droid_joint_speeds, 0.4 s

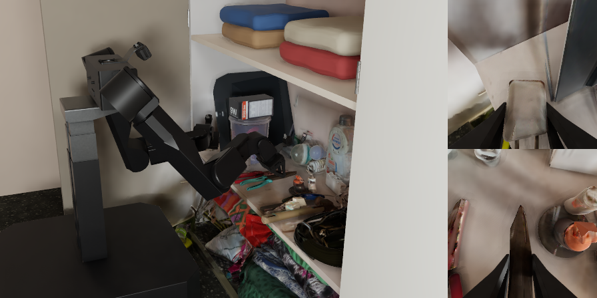R joints -39 7 47 -73 -28 -38 63, 573 -63 52, 58 4 -82, 6 -100 -1, 25. L joints 17 -6 -10 83 -11 67 -62, 454 353 34, 40 65 -65, 86 -51 1, 43. Camera -297 -1645 802, 36 87 -34, 93 -38 0

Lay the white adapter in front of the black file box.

[0.02, -0.03, -0.01, 0.13, -0.04, 0.06, -0.13, 1.00, 0.01, 0.00, 0.03, -0.07, 0.14, -0.02, 0.16, 1.00]
